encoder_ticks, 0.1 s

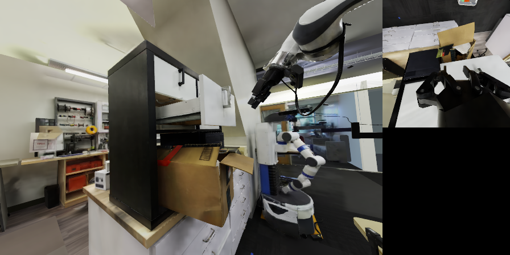R joints -19 -43 3 -142 22 134 -19, 460 -86 486, 61 6 -79, 9 98 15, 56. Camera 380 524 370, 57 -82 5, -82 -57 -5
1827,1557,2078,431,2297,3571,1829,56

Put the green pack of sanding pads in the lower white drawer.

1823,1609,2031,460,2298,3549,1804,51
